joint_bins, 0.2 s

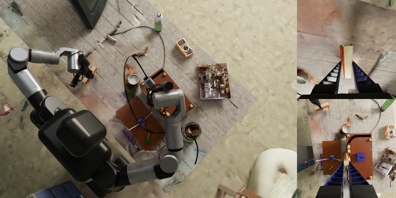R joints -100 -56 53 -82 -107 94 -117, 428 -78 293, 5 39 -92, 99 -14 0, 14. L joints -51 103 -66 -124 86 58 -143, 271 366 46, 0 -1 -100, -21 98 -1, 35. Camera 210 -256 1451, 15 16 -97, 70 -71 -1

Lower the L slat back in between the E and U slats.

115 146 137 150 135 139 126 0 128 128 128 128 128 128 128 0
